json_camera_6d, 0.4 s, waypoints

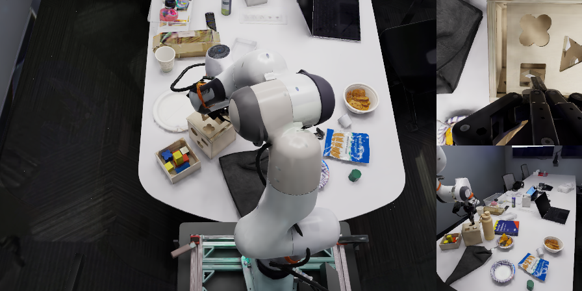R 6 -119 1416, 0 48 88, -68 -65 36, 0. Camera 1378, 1 -46 -89
{"arm": {"position": [0.006, -0.119, 1.416], "rotation": [-0.737, 0.595, -0.321, -0.676, -0.645, 0.355], "gripper": 0.000}}

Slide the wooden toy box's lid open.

{"arm": {"position": [0.005, -0.102, 1.460], "rotation": [-0.740, 0.596, -0.311, -0.672, -0.657, 0.341], "gripper": 0.000}}
